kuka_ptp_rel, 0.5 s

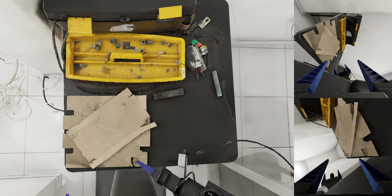R joints 33 -54 40 -127 -106 12 -94, 103 -49 129, 45 74 -49, -41 -32 -86, 102. L joints 64 53 -38 -102 22 -64 11, 19 222 187, 90 -33 -29, 31 1 95, 102. Camera 304 5 851, 6 -9 -99, 0 -100 9

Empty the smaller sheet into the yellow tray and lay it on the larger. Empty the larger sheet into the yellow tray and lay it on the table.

END
